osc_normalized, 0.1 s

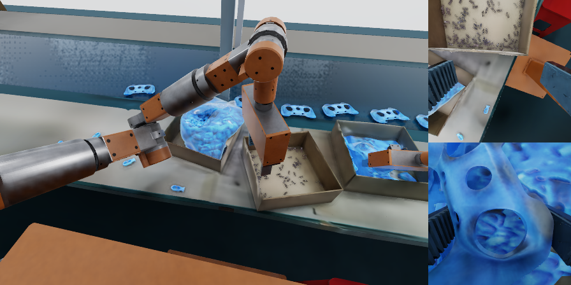R 566 -459 40, 52 1 -85, 8 -100 4, 75. L 392 -37 201, 4 -11 -99, -93 -36 0, 88. Base. Head 11 49. Camera 59 13 606, 65 13 -75, 20 -98 0

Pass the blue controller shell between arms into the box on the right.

[0.002, 0.002, 0.003, 0.000, -0.004, 0.002, -0.45, 0.000, 0.000, 0.000, 0.000, 0.000, 0.000, -1.00, 0.000, 0.000, -0.002, 0.000, 0.000]
